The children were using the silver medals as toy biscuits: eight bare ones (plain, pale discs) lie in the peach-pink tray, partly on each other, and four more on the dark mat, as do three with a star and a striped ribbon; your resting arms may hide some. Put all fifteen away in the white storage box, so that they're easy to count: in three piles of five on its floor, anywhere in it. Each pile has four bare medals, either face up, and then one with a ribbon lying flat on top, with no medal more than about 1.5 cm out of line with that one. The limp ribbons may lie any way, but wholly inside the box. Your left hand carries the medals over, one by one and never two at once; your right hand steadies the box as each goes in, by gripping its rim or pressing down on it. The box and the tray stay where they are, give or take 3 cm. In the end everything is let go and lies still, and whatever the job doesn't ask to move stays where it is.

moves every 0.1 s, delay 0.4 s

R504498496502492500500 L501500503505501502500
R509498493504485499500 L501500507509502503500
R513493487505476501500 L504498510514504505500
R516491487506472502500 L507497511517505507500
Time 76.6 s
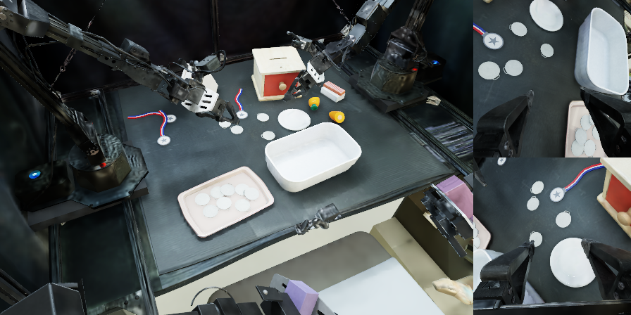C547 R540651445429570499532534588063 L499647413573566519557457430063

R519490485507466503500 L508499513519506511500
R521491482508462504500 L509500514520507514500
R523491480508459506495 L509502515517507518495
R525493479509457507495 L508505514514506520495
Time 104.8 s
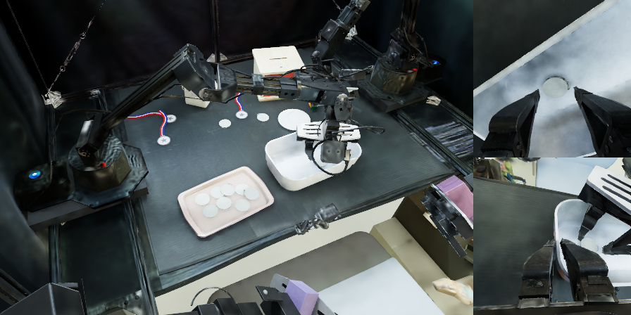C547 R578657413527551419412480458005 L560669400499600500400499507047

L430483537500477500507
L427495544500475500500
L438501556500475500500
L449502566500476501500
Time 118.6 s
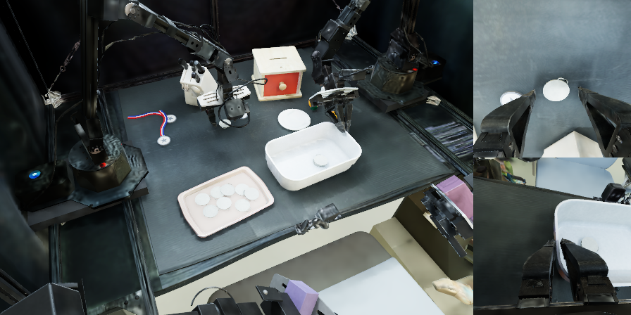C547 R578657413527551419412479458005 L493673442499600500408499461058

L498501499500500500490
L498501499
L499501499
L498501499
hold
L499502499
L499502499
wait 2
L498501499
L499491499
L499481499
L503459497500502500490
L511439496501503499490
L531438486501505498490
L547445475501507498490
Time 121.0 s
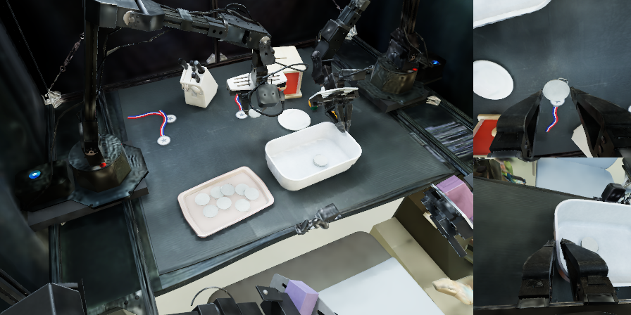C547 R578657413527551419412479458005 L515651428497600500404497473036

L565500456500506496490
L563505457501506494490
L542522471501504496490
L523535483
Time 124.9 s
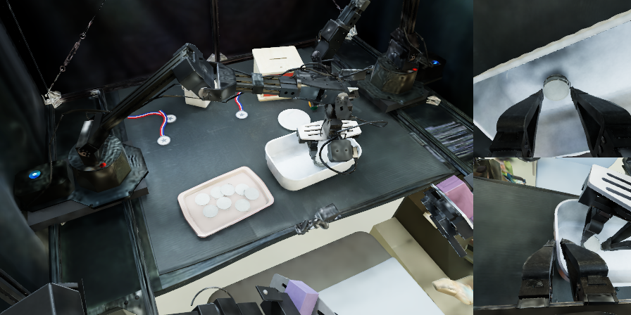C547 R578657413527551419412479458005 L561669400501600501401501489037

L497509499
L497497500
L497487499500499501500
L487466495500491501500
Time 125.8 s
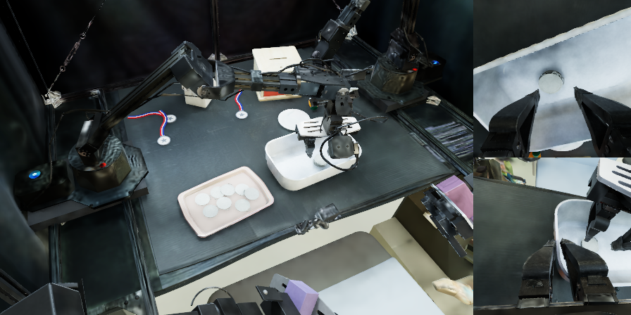C547 R578657413527551419412479458005 L559666400498600501401498486046

L425498470500467500500
L426500471500466500500
L425502471500467501500
L425503471500468500500
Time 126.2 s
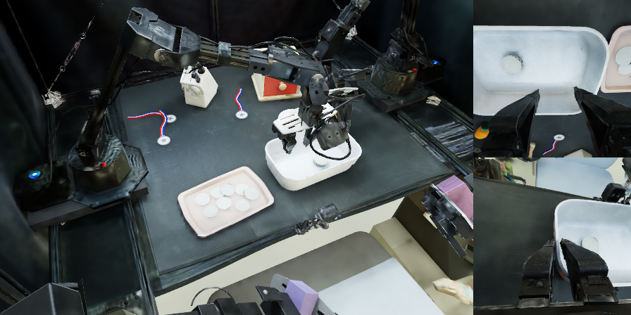C547 R578657413527551419412479458005 L538652392499600500415499447046

L424505471500471501500
L424508472500474501500
L429517474500482501500
L433525476500489502500
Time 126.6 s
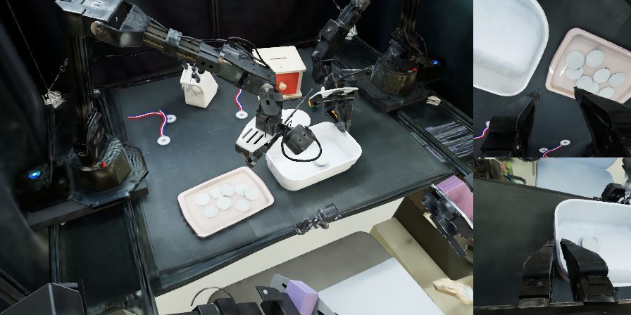C547 R578657413527551419412479458005 L512651381500600500446500416046

L457533486501495502500
L478536495
L490528501
L492518502501500504500
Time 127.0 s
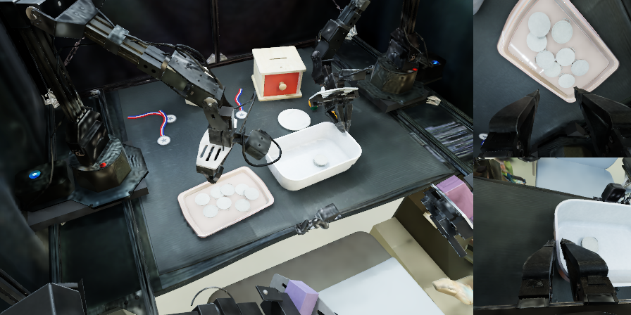C547 R578657413527551419412479458005 L488653371501600499474500403046

L493511502501500504500
L493510502501500504500
L493510502501500503500
L493509503501500503500
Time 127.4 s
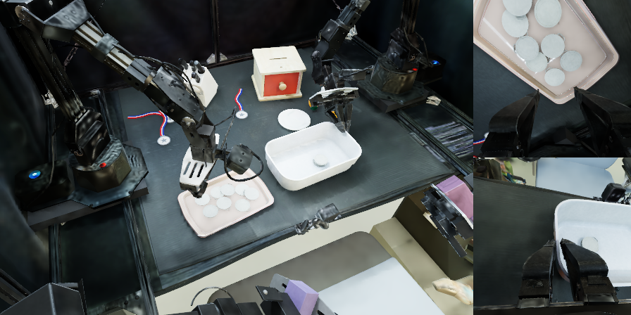C547 R578657413527551419412479458005 L482661368503600499477500403046

L495506502
L497504501
L499502500
hold
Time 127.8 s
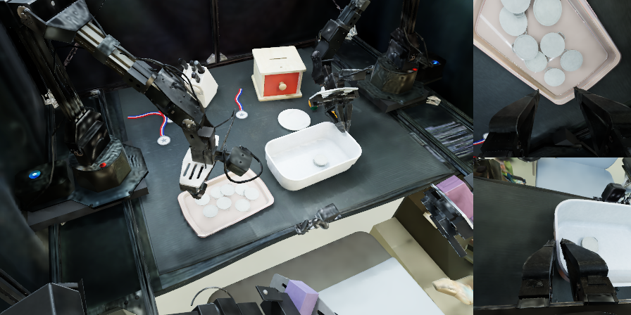C547 R578657413527551419412479458005 L481661368502600499477499403046

hold
hold
hold
hold
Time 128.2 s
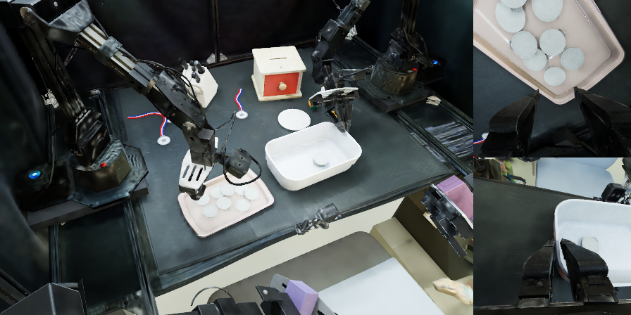C547 R578657413527551419412479458005 L480663368500600500477499403046

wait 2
L500507501
L500513501
L499517501
L500517501
L499513501
L499511500
L499509501
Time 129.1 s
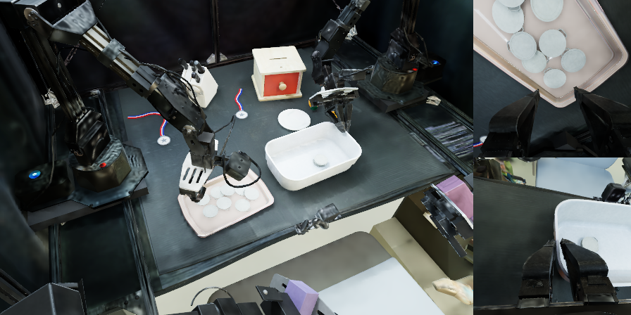C547 R578657413527551419412479458005 L480666368500600499477499403046

L500508501
L500507501
L500506501
L499506501
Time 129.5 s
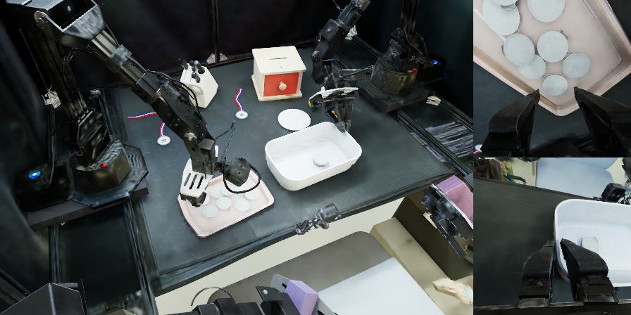C547 R578657413527551419412479458005 L480670368500600499477499403046

L499504501
L500501501501500500478
L500501501501500501478
L499501501501501501487
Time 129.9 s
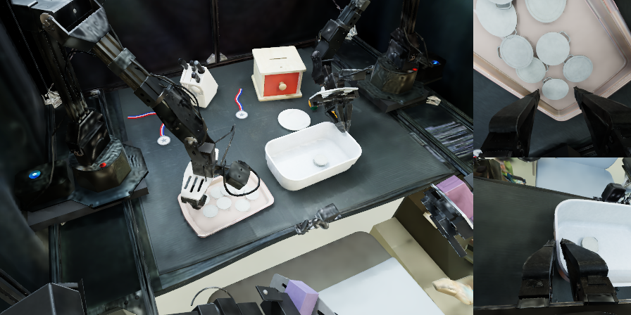C547 R578657413527551419412479458005 L480672368500600499477499403046

L499501500501500501490
L499501501500500501490
L499501501500500501490
hold
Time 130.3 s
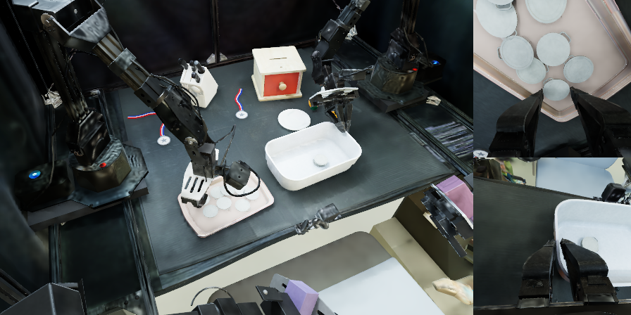C547 R578657413527551419412479458005 L480673368500600500477500403036

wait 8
L499491500
L499481500
L512461504
L527446507
L547449514
L560459520
L569474524
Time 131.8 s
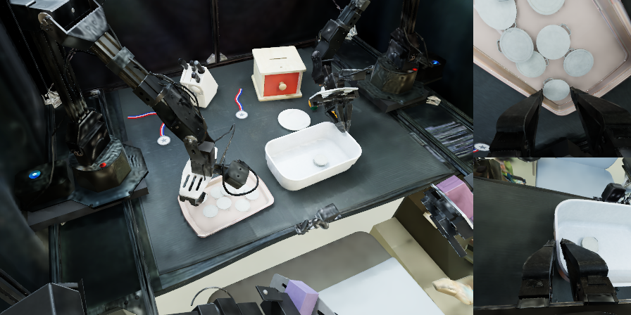C547 R578657413527551419412479458005 L479670369497600501477500403036

L572483526
L573490526500500498490
L574493526
L574493525
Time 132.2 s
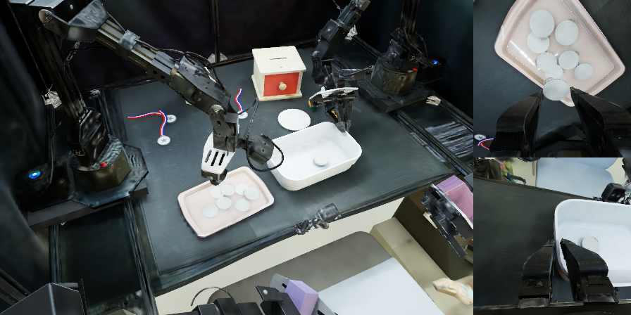C547 R578657413527551419412479458005 L494655374498600500476500403036

L575493527
L572500525
L570507525
L550524518
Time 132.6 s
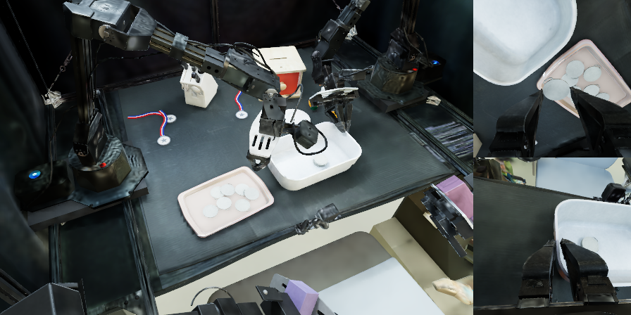C547 R578657413527551419412479458005 L519654383497600501476500403036

L533535512499501497490
L518530506500501497490
L512520502500501496490
L508504501500500496490
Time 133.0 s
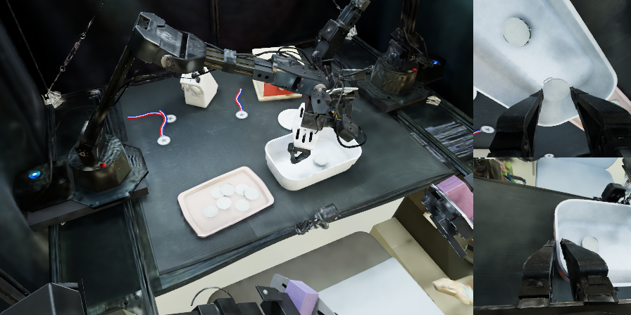C547 R578657413527551419412479458005 L542659391496600500477500403036

L506495500500500496490
L503494500
L504493500
L504492501
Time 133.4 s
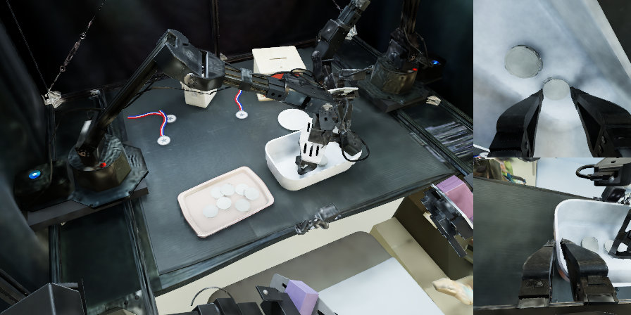C547 R578657413527551419412479458005 L547672394496600500476499403036

L505492500
L504492500
L504492500
L504493500
L504493500
L504492500
L504492500
L504492500
L504492500
L504492500
L504492500500500498514
L504492500500500497511
L504492500500500497508
L504492504
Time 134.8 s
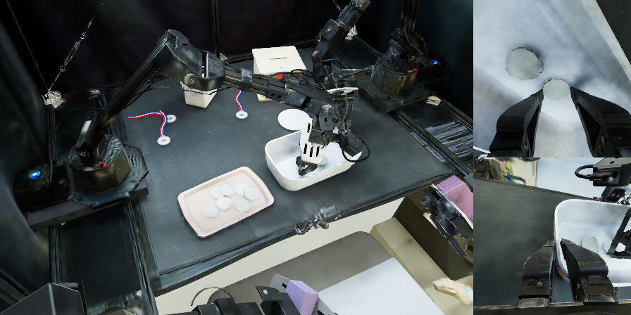C547 R578657413527551419412479458005 L547672394497600500476500403036

L504491504
L505491504500499497500
L504480503
L504469504500499497500
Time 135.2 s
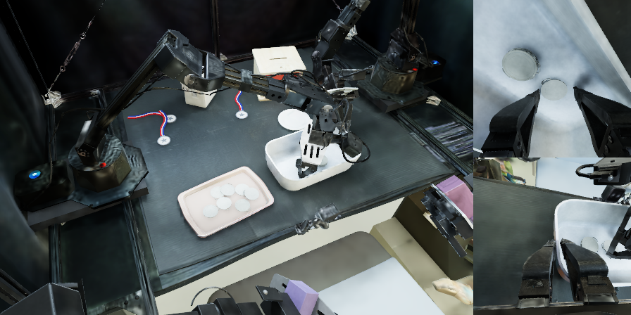C547 R578657413527551419412479458005 L547672393497600500475499403046

L496446498500497497500
L489425493500495495500
L470428480500493494507
L449448469500493495507
L438468459500493496500
L434479456500493496500
L432485458500493496500
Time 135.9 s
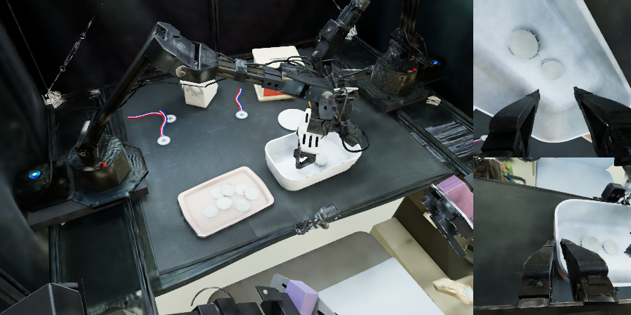C547 R578657413527551419412479458005 L542661392495600500480499402047

L432488460500493496500
L431494460499493496500
L431500461499493497500
L440516465499495497500
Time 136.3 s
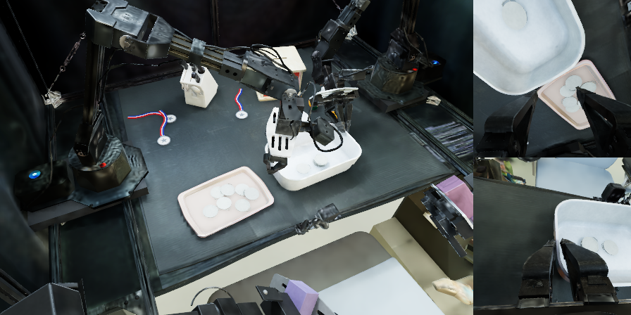C547 R578657413527551419412479458005 L523654381495600501489500401052

L447529470499497497500
L469534482
L487532491
L498519498
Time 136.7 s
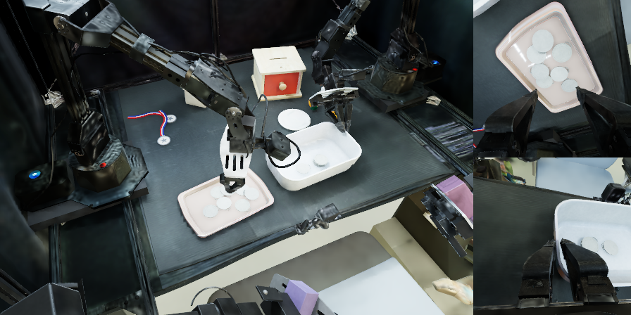C547 R578657413527551419412479458005 L496654365497600501500501400052

L500508499
hold
hold
hold
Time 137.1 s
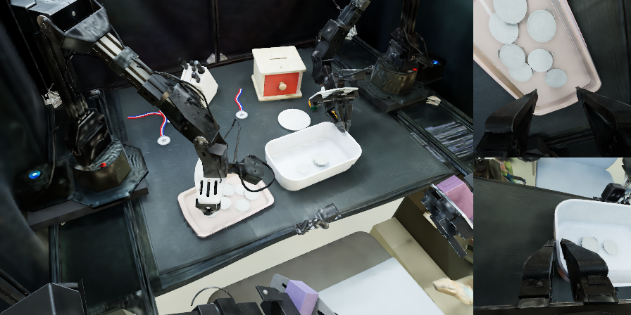C547 R578657413527551419412479458005 L486664359499600500501500400052

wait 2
L500505499
L501509499
L500511500
L499511500
L500509499
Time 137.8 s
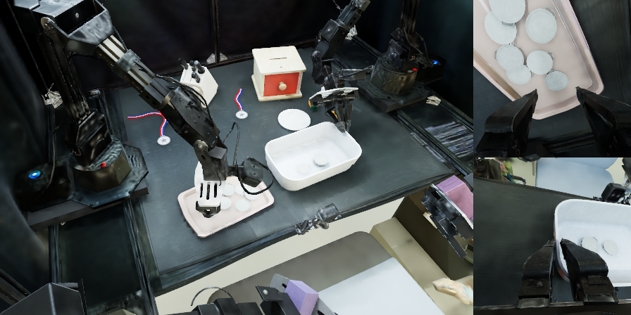C547 R578657413527551419412479458005 L486667359499600500501500400052

L499508500
L500507500
L499507500
L499506500
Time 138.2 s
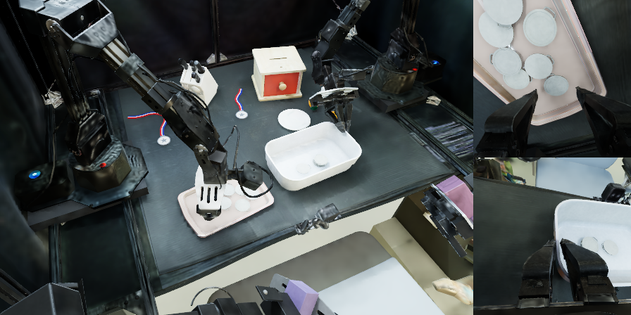C547 R578657413527551419412479458005 L486670359500600500501500400052

L500505500
L499502500500500501472
L499501500500500501472
L499501501501500501483
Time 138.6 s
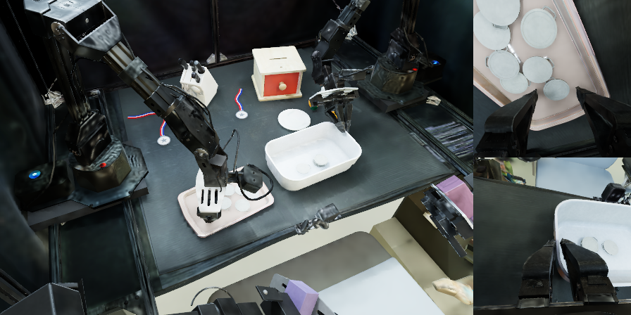C547 R578657413527551419412479458005 L486673359500600500501500400052

L499501501501500501490
L499501501501501500490
L499501501500501501490
hold
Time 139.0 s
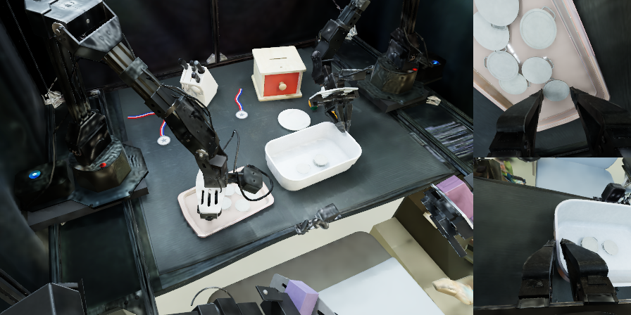C547 R578657413527551419412479458005 L486673359500600500502500400036

hold
L500491500
L500482501
L512463504
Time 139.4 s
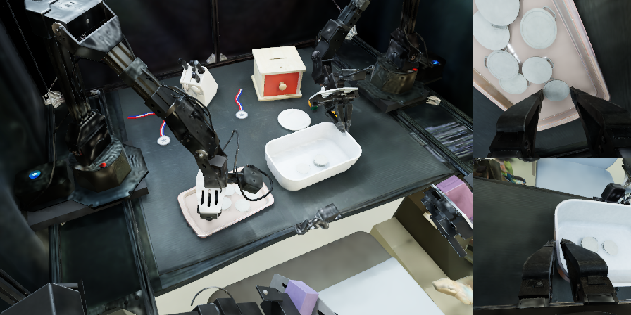C547 R578657413527551419412479458005 L486673359500600500502500400036

L524446508499501497490
L541448519499501497490
L554457526499501497490
L564471533499501497490
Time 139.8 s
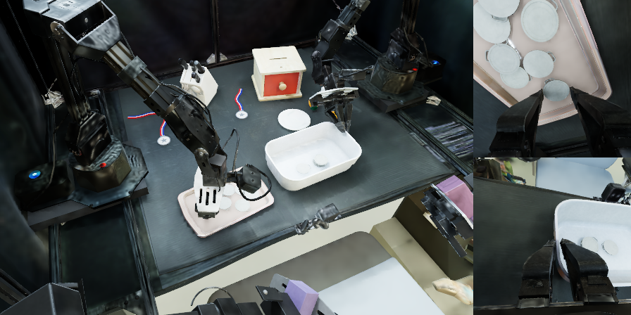C547 R578657413527551419412479458005 L484672360497600501501501400036

L566483535500501498490
L568490535500502498490
L569492536
L569494536499502498490
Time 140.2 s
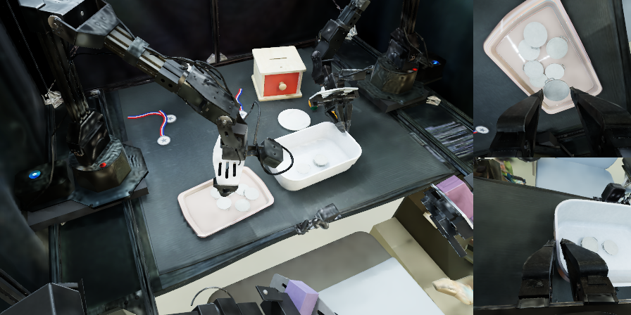C547 R578657413527551419412479458005 L498656366498600501498501400036

L569493537499502498490
L566500535499502498490
L564508534
L547523524500501497490
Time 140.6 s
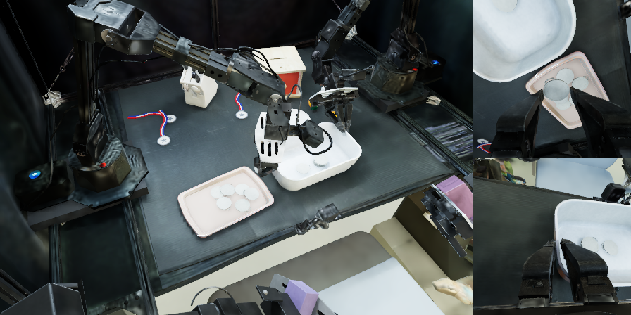C547 R578657413527551419412479458005 L518654377497600501496501400036

L531534515500500497490
L518529506500501496490
L512520502500501496490
L508505501500501496490
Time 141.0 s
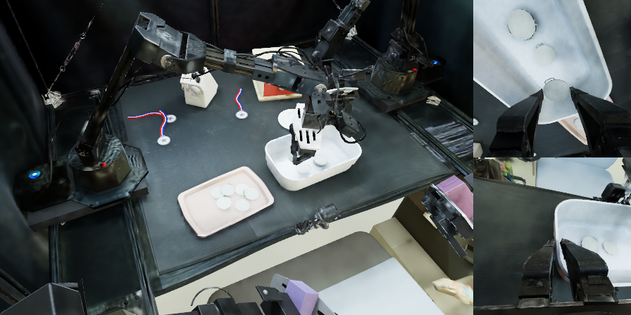C547 R578657413527551419412479458005 L541659391496600500494500400036

L505496501500500497490
L504493501
L504493501
L504493501
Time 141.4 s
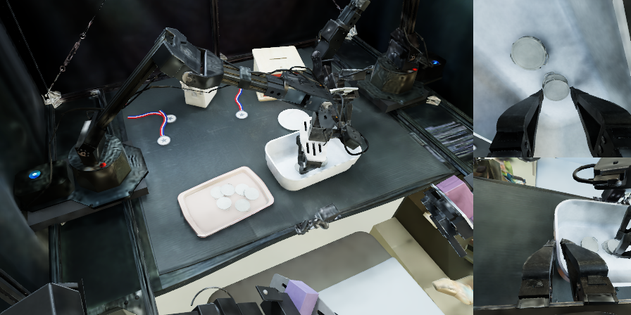C547 R578657413527551419412479458005 L546671393497600500493500400036

L504493501
L503494501
L503493500
L503493501
L502493501
L502493501
L502494501
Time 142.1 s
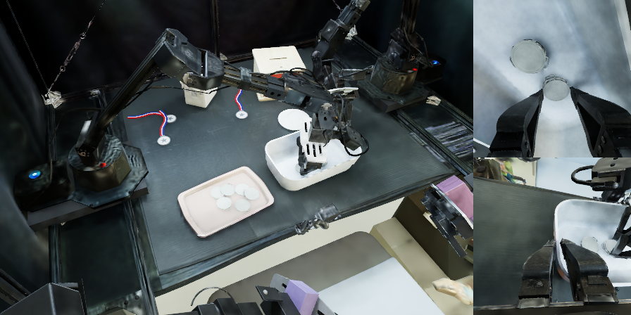C547 R578657413527551419412479458005 L546672393497600500493500400036

L501496500
L501497500
L500498501
hold
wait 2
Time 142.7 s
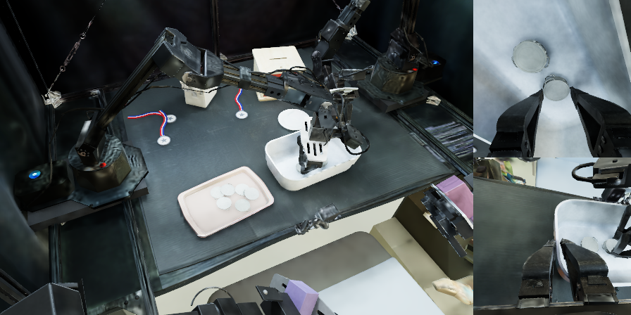C547 R578657413527551419412479458005 L547671393498600500493500400036

hold
L500503500
L500506500
L499506500500500500514
L498506500500500500512
L498505500500500501508
L499503500
L498503499
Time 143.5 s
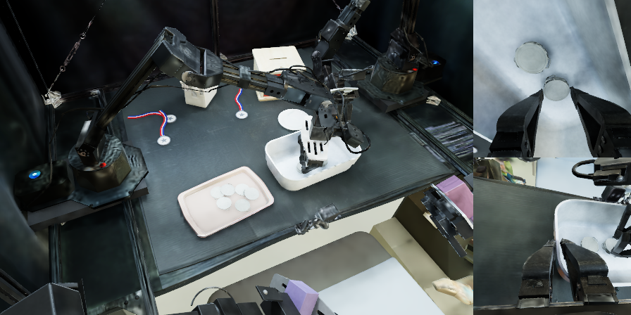C547 R578657413527551419412479458005 L548670393499600500493500400036

L499503500
L499493500
L500483499500501500500
L496461497500508500500
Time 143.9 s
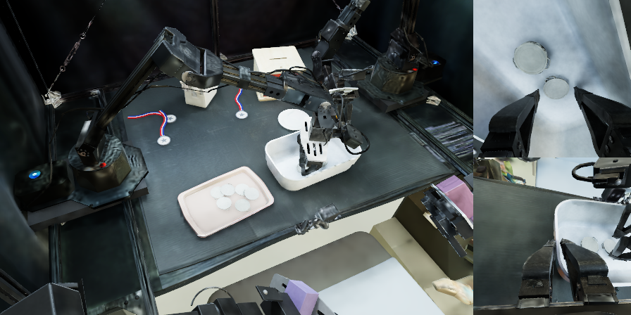C547 R578657413527551419412479458005 L547671393500600500493500400047

L493443494500514499500
L475444484500520498507
L458456474500524499507
L443477464500527500500
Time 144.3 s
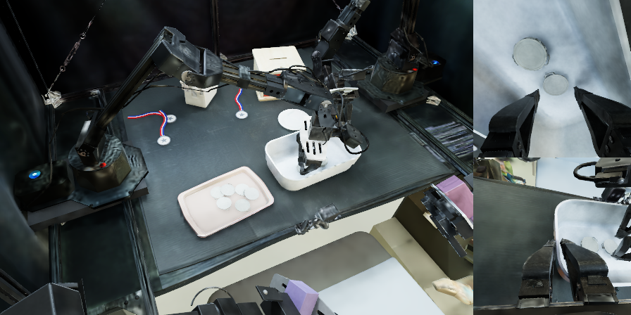C547 R578657413527551419412479458005 L546669393498600500491500400047

L437492460500529500500
L434502461500529501500
L434504463500529501500
L433512463500527501500
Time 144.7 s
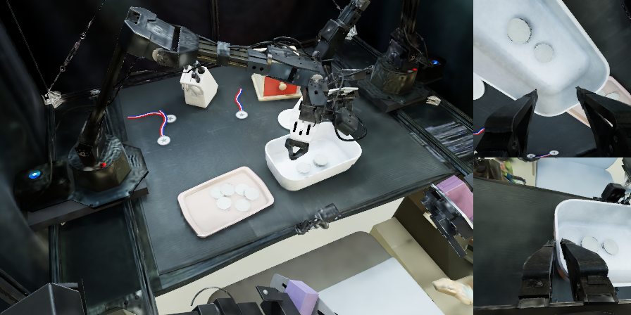C547 R578657413527551419412479458005 L539652391499600500472500404053

L433517464500525501500
L443531470500519501500
L452545476501513503500
L471546487501507503500
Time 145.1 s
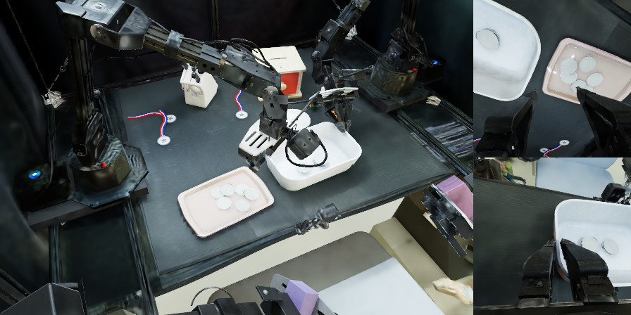C547 R578657413527551419412479458005 L515649376500600500436500423053

L484542494501503503500
L492530499501500503500
L493520500501500503500
L493514501501500504500
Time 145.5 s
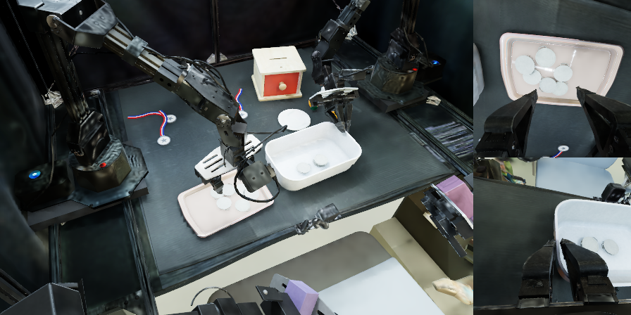C547 R578657413527551419412479458005 L498658366502600500421501439053

L493513501501500504500
L492512501501500504500
L493512501501500504500
L494508500501500503500
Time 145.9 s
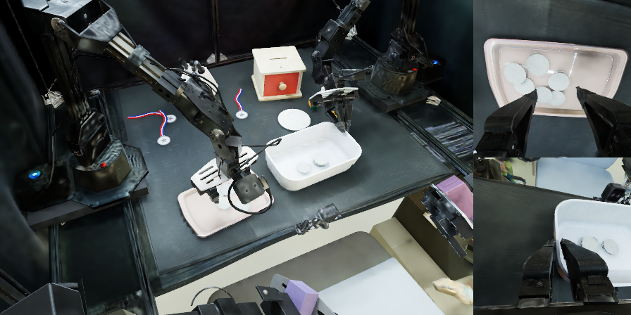C547 R578657413527551419412479458005 L497664365503600499420502440053

L496505500
L498503500
hold
hold
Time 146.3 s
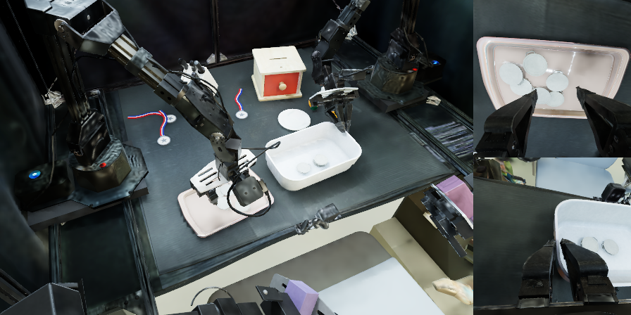C547 R578657413527551419412479458005 L495666365501600500420501440053

hold
hold
L500506499
L500510499
